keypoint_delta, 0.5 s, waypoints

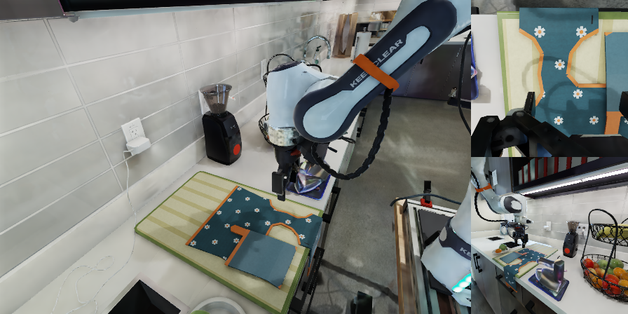R 119 453 503, 5 100 -4, -52 -1 -85, 86. Camera 603, -4 54 84, 100 7 0

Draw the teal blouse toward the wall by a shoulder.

R519639506484499505491501514
